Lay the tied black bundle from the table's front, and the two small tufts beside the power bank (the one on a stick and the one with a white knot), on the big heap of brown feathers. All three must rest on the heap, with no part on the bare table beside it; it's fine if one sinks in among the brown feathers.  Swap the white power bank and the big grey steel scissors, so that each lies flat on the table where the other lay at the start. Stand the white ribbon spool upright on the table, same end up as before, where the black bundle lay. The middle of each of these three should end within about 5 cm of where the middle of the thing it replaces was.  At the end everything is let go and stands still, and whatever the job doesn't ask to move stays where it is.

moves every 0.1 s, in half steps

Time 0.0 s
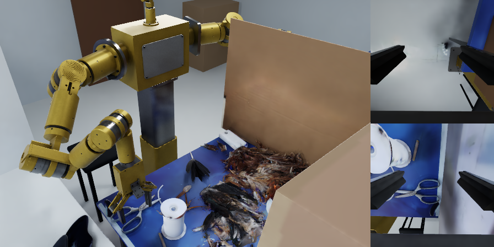C535 R459710412502600497425500434092e406659419 L622711588502600502426503433091e631664631

R496470520500500500468
R491442540500500500468
R495432544500500497477
R497430543e510444482
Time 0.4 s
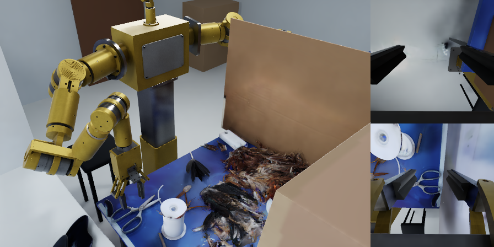C535 R456699420502600497424500435058e410655418 L622711588502600502426503433091e631664631

R501460523e498456485
R501486499
hold
hold
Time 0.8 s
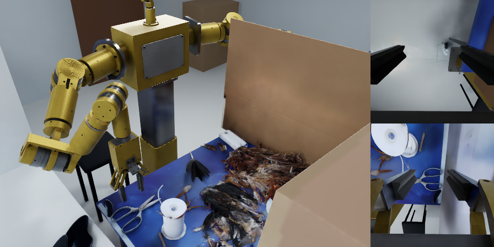C535 R456695421502600497425500434058e411650416 L622711588502600502426503433091e631664631

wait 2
R509504505e506502502
R528514520503498500500e519508509
R553528539504494498500e536516516
R579540562507492498500e554522527
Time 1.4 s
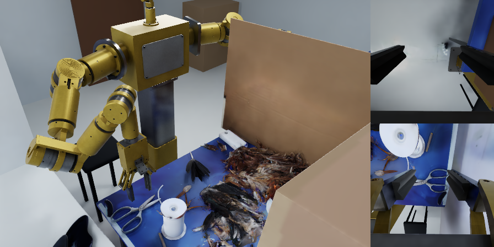C535 R461698425503600498426501433058e414651418 L622711588502600502426503433091e631664631

R597550584507488498500e567524536
R611556607505484497500e579524546
R619560628504482496500e588524557
R622562646501480496500e595520568
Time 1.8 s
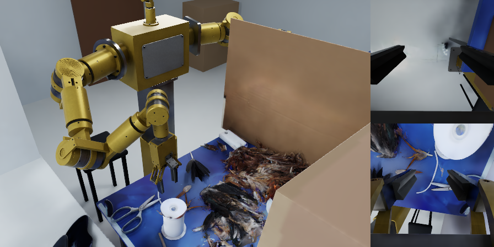C535 R487712449506600502433506426058e432657429 L622711588502600502426503433091e631664631

R618562662498476493500e597514578
R612558672495472490500e594508587
R606552682492470488500e593502597
R594546683488468484500e587494601
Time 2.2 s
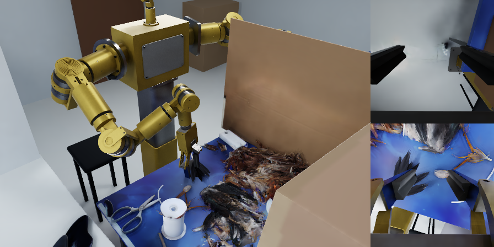C535 R508723479512599500446506416058e448658444 L622711588502600502426503433091e631664631

R584538682485466481500e578486605
R574528676485466478500e568482604
R565518662486468477500e557478599
R556512654487466475500e546476592
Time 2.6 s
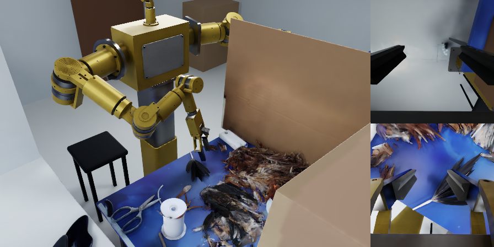C535 R527731517531595493469503405058e463654466 L622711588502600502426503433091e631664631

R546504635489468474500e536476583
R535498617489472477500e528478573
R528496598490476481500e521480564
R520494574495482485500e514484547
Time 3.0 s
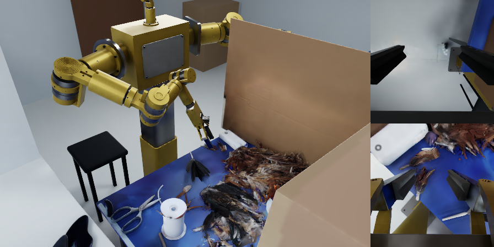C535 R534731538546589494486500401058e469651480 L622711588502600502426503433091e631664631

R510496543498490490500e507490525
R504498517e503496511
R502498504
hold
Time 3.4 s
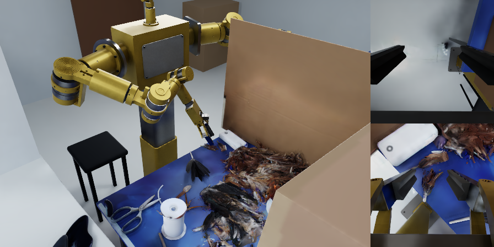C535 R535730543550587495491499400058e470650482 L622711588502600502426503433091e631664631

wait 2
R498512506500496500500e499506499
R487534518500486500500e493518493
R483540519499484501500e491522489
R489524506500492503500e494512495
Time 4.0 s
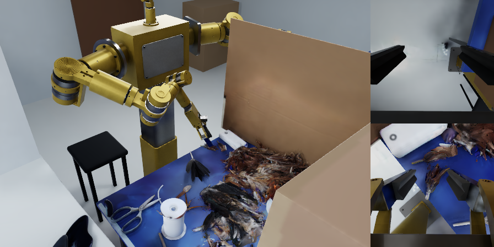C535 R533735546550587499499499400058e469652482 L622711588502600502426503433091e631664631

R496508502
hold
hold
hold
R501514499e497508500
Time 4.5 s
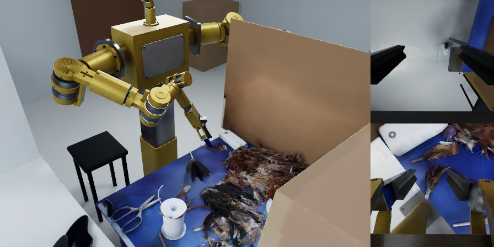C535 R533736546550587499499500400058e468653481 L622711588502600502426503433091e631664631

R500542500e492522503
R499550499e490526505
R496528499e495516503
R497508500
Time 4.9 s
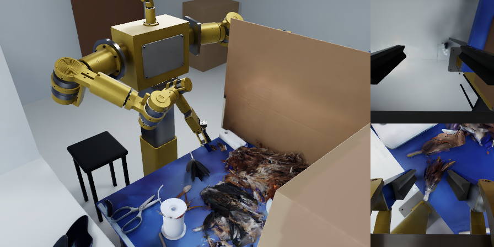C535 R533743546550587499499500400058e467656482 L622711588502600502426503433091e631664631

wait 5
R500502500
R500504500
R500504500e489522503
R500504500e488528505
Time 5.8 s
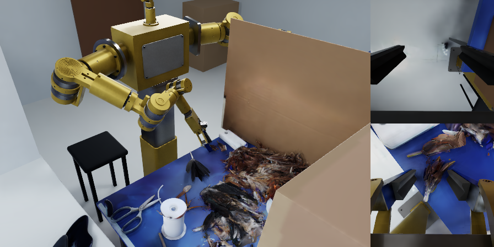C535 R534743546550587499500499400059e466658482 L622711588502600502426503433091e631664631

R495508503
R500500500
R500500500
hold
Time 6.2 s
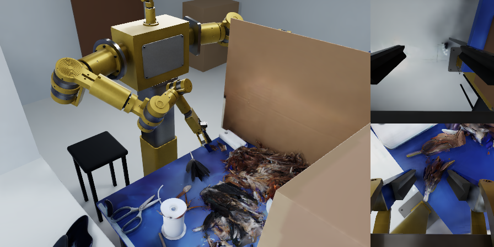C535 R534743546550587499499500400059e465659482 L622711588502600502426503433091e631664631

R499500499
R499498499
hold
R500492500500500500495
R500486500500500500495
R500490500500500500495
R500498500500500500492
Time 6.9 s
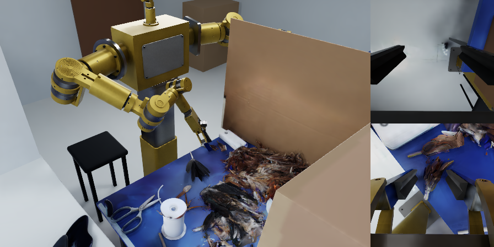C535 R533742546550587499499500400054e466659482 L622711588502600502426503433091e631664631

R500500500500500500495e496508502
R500500500500500500492
R499502501500500500492
R500500500500500500495
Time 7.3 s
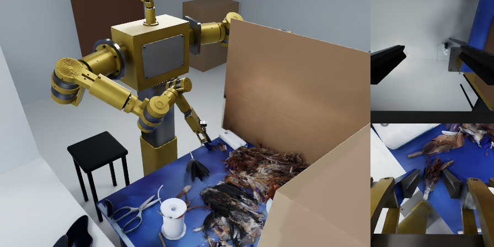C535 R533742546550587499500500400043e465660482 L622711588502600502426503433091e631664631

R500500500500500500492
R501500499500500500492
R500500500500500500492
R500500500500500500492
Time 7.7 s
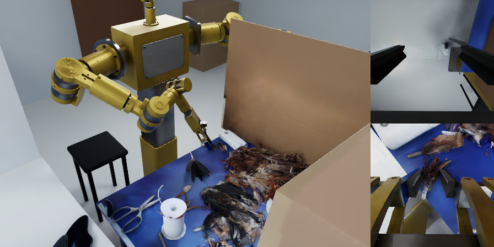C535 R533742546550587499499500400034e465660482 L622711588502600502426503433091e631664631

R500500500500500500492
R500500500500500500492
R500500500500500500492
R500500500500500500492
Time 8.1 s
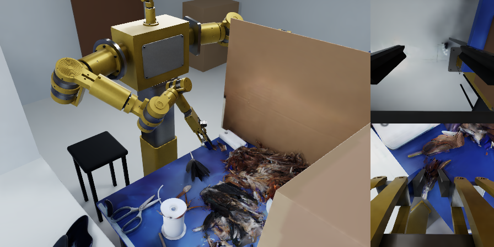C535 R533742546550587500500500400022e465660482 L622711588502600502426503433091e631664631

R500500500500500500492
R500500500500500500492
R500500500500500500495
R500500500500500500495
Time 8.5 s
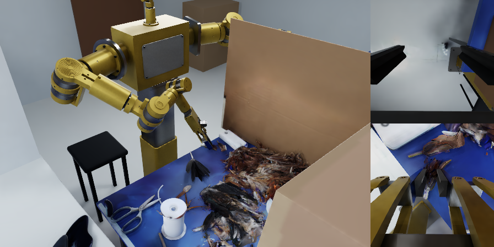C535 R533742546550587500500500400019e465660482 L622711588502600502426503433091e631664631

R500492500500500500506
R500484500
R501450501
R501422501
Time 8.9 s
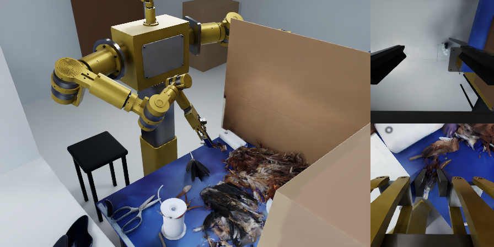C535 R533735546549587499499499400019e466657482 L622711588502600502426503433091e631664631

R504418493e511474494
R502424486e508478488
R498428487
R501426484
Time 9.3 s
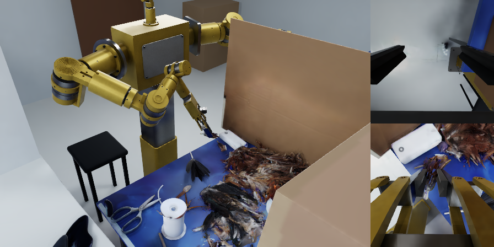C535 R532721544549587499499500400019e469651480 L622711588502600502426503433091e631664631

R504456490
R504484496
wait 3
R501500501e500500500
R509496502501498499500e500502500
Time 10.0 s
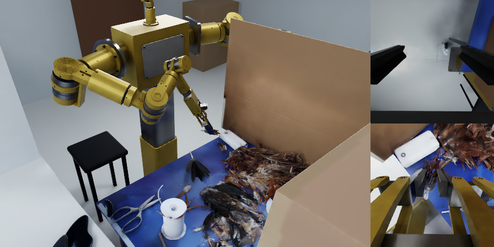C535 R533715543550587500500500400019e470648479 L622711588502600502426503433091e631664631

R520490504501496499500e499502501
R531486504501494499500e499502504
R540480506503494497500e500502506
R547478504501494496500e500502506
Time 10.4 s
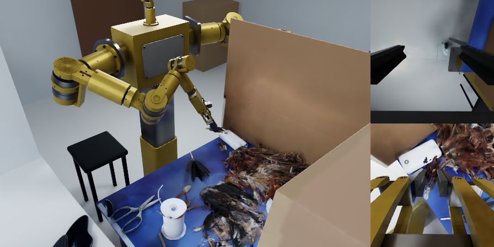C535 R539712544551586503505500400019e469649480 L622711588502600502426503433091e631664631

R552476501501492496500e500504508
R561472498501490496500e500504506
R563472492501490496500e500504506
R566472486501488496500e500504506
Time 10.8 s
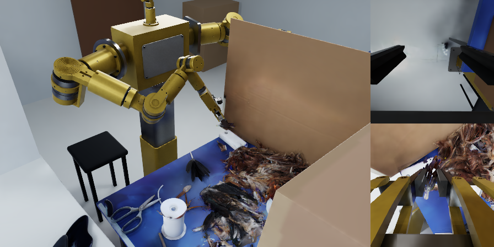C535 R553706543554584508515499401019e470650481 L622711588502600502426503433091e631664631

R570474479500488494500e500506506
R569478470500490494500e500504506
R569480465498490496500e502504507
R567484458497488495500e502504507
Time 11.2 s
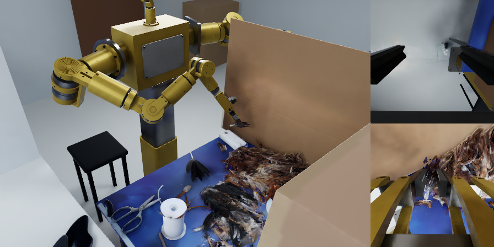C535 R568701537557581511525496403019e470650482 L622711588502600502426503433091e631664631

R563490457497488495500e500504506
R559498448496490496500e500504506
R554504446496488496500e502502504
R546510445494488498500e500504503
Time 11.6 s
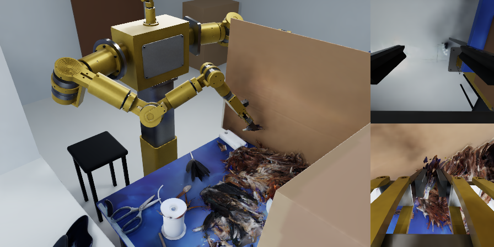C535 R579699528559580514534491406019e470651483 L622711588502600502426503433091e631664631

R541516442494490498500e502502504
R537520447494488498500e500502503
R530526449493488499500e501502501
R521528452493490499500e501502501
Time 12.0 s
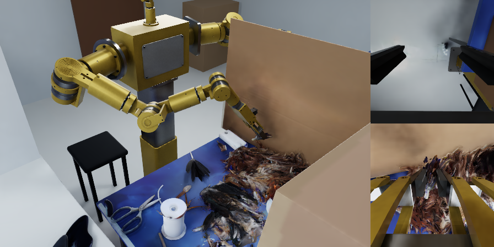C535 R588704515559579515544484411018e470651484 L622711588502600502426503433091e631664631

R519528455496490499500e501504501
R513530461494490500500e501502501
R509532465494490500500e501500501
R507526474497490500500e500502500
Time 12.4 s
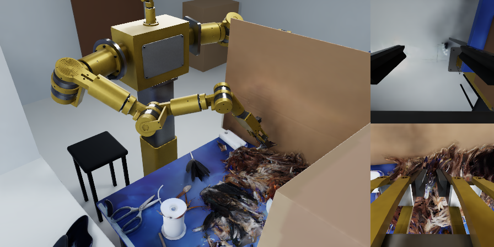C535 R591709507559579516550480416018e470652484 L622711588502600502426503433091e631664631

R504526477497494500500e500502500
R502520483497496500500e500502500
R499516489499496501500e500500500
R500510494e500498500
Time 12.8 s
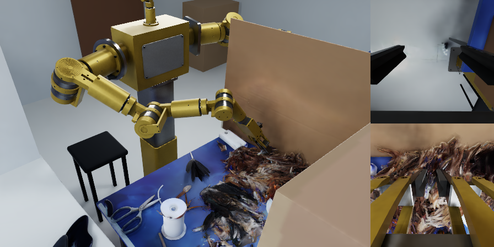C535 R591713503558580517554478419018e470652484 L622711588502600502426503433091e631664631

Re500500500
hold
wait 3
R506512500
R507522501499498499500
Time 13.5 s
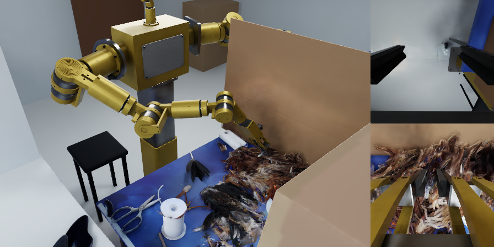C535 R592715503557580517554478418018e470652484 L622711588502600502426503433091e631664631

R506528502
R506528502
R506526502500500500506
R506526502e504488493
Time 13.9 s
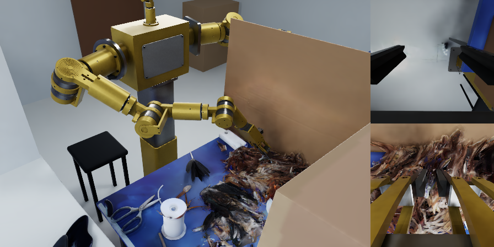C535 R594721504558580517554478419018e471651485 L622711588502600502426503433091e631664631

R507528504e505482494
R507526495
R503520500
R500514503
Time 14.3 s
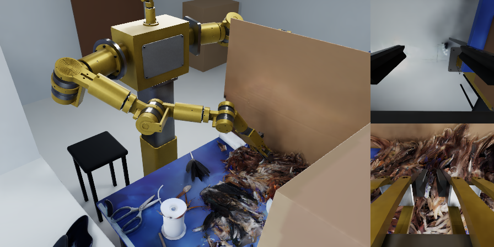C535 R595725503558580517554477419017e471649484 L622711588502600502426503433091e631664631

R499508501500500500517
R499502501501500501517
R500500500500500500513
hold
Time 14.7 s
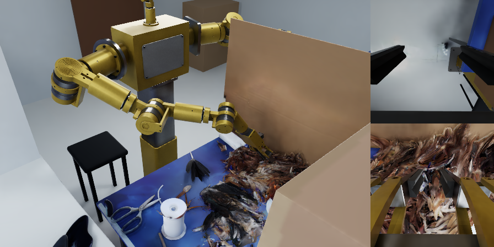C535 R595726503558579517554477419032e472649484 L622711588502600502426503433091e631664631

hold
hold
hold
R496474499
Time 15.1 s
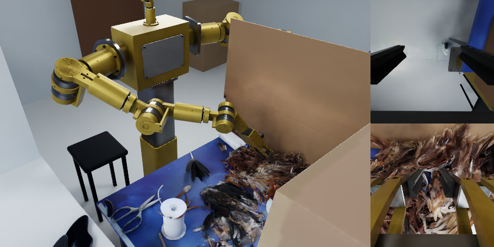C535 R595725503558580517554477419032e471649484 L622711588502600502426503433091e631664631

R493448496
R486446495500500500528
R477450498500500500528
R472454502499500499518
